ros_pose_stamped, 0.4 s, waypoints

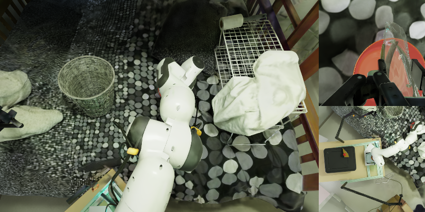R 628 421 84, -17 40 -90, 42 86 30, 37. Camera 183 31 1011, 32 32 -89, 71 -71 0
pose: {position: {x: 0.6281, y: 0.4214, z: 0.0844}, orientation: {x: -0.197, y: -0.955, z: -0.182, w: 0.125}}
gripper: {position: 0.0365}

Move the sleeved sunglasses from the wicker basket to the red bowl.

pose: {position: {x: 0.6285, y: 0.4258, z: 0.0790}, orientation: {x: -0.201, y: -0.955, z: -0.183, w: 0.118}}
gripper: {position: 0.0003}
